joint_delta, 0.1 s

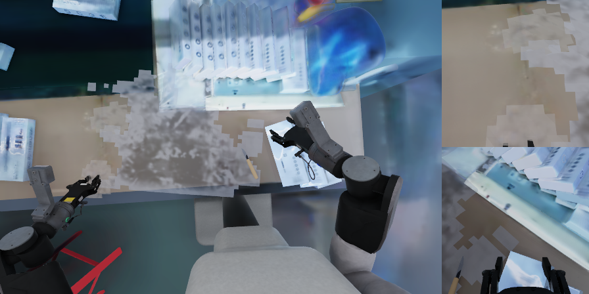R joints -17 10 -4 -135 -47 68 68, 342 -130 114, 50 33 -80, 55 -83 0, 57. L joints 52 28 -45 -107 -14 40 -43, 203 520 18, 48 -2 -88, -6 -100 -1, 27. Camera 277 63 701, 2 0 -100, -5 -100 0

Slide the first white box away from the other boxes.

R500500500500500500500499 L500500500499499509500473
